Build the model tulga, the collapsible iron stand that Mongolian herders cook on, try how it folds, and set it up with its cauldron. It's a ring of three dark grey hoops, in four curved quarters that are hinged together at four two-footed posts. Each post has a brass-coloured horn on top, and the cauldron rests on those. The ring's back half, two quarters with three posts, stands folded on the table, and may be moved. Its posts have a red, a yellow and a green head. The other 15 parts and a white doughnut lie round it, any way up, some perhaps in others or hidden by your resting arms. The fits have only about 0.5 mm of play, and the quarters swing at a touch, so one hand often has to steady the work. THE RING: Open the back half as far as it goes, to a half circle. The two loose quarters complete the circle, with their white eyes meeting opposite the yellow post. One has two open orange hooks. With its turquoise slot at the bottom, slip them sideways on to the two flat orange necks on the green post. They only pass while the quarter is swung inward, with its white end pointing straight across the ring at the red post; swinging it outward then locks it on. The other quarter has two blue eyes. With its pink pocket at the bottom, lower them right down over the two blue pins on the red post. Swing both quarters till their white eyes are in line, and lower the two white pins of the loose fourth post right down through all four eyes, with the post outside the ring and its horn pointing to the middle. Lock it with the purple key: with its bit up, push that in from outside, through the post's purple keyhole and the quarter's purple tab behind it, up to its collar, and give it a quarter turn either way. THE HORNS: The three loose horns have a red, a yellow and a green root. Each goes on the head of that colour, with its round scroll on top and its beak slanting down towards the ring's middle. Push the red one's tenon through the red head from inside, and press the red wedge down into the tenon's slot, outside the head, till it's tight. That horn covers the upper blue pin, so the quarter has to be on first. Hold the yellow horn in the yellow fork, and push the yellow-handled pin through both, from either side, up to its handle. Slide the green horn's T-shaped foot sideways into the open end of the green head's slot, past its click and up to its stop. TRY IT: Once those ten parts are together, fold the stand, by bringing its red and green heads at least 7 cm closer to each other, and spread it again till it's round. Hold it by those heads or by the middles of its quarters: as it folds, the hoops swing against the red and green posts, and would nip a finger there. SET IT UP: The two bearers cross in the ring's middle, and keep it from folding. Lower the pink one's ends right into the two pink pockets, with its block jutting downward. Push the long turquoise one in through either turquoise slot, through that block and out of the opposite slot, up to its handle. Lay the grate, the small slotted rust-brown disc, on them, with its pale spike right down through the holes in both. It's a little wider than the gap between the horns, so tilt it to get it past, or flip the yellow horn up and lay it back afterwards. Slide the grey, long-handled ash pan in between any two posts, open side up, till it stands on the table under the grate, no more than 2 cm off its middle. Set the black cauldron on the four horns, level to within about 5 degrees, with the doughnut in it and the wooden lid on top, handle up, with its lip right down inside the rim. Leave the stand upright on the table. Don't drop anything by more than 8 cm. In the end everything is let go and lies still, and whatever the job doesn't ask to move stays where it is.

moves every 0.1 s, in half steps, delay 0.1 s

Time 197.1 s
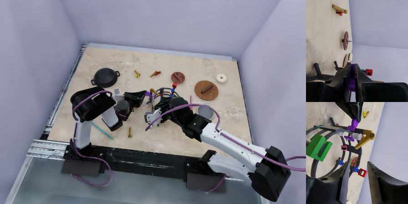C562 R513672343441552562482417552031 L492695371536512593503401511008

L496500502
L496502502
L496502502
L496502502
hold
L498502502500500500528
L498502500500500500528
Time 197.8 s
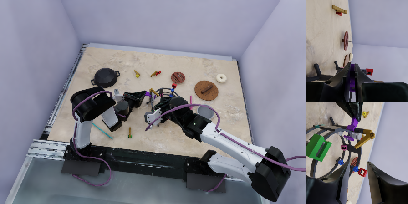C562 R513672343441552562482417552031 L491695371536512593504401511010

L500500500500500500525
L502494504
L498490498
L493486491
L486488483
